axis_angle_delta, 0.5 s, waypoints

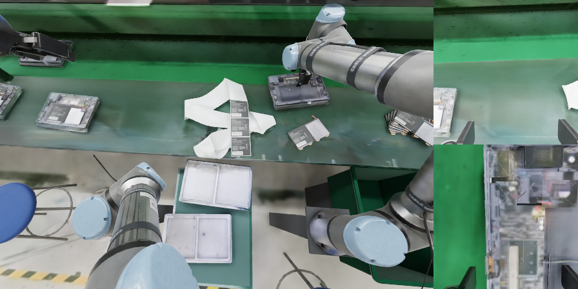R 672 -303 30, 0 0 -100, -98 -19 0, 88. L 370 441 431, 48 0 -88, -2 -100 -1, 87. Camera 51 15 753, 33 6 -94, 7 -100 -4

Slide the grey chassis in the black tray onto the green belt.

right position: 0.1 0.1 0.2; rotation: 0.11 -0.97 0.22 0.2; gripper: 8.3
